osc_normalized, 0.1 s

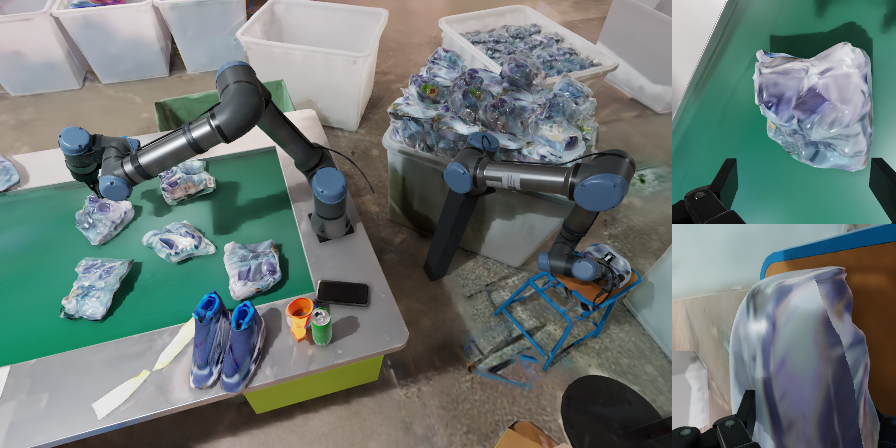R -467 -673 -154, 14 -81 -57, -10 56 -82, 65. L 284 1062 210, 41 29 -86, -71 -50 -50, 87. Camera -853 612 1112, 59 -23 -77, -36 -93 0

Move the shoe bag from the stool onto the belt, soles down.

[-0.002, -0.001, 0.030, 0.000, 0.000, 0.000, 0.42, 0.000, 0.000, 0.000, 0.000, 0.000, 0.000, -1.00]
